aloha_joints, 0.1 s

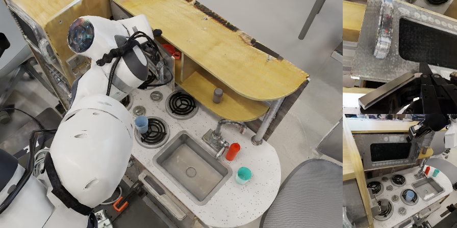R joints -73 48 80 -130 -102 152 60, 627 111 394, 62 18 -77, -29 96 -1, 0. Camera 236 -397 1149, 33 35 -88, 72 -69 0
[-1.271, 0.846, 1.393, -2.261, -1.779, 2.646, 1.046, 0.01]

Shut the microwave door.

[-1.221, 0.882, 1.356, -2.200, -1.828, 2.656, 1.072, 0.00]
